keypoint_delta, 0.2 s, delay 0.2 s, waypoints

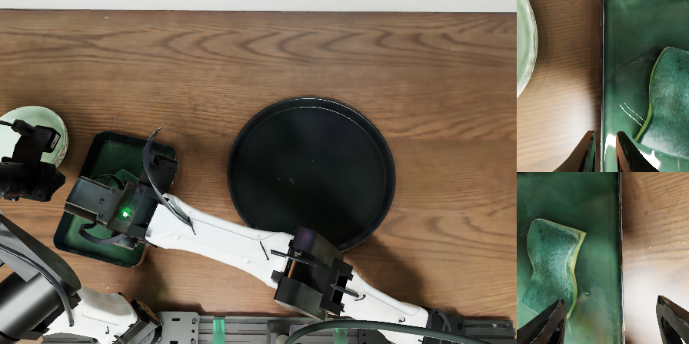R -212 787 208, -14 91 38, 94 25 -24, 56. L -398 788 257, 20 93 30, 96 -13 -24, 14. Camera 899, -1 95 32, 100 1 0

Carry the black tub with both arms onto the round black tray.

R504545505506501499498499501 L510540510540495490460505510
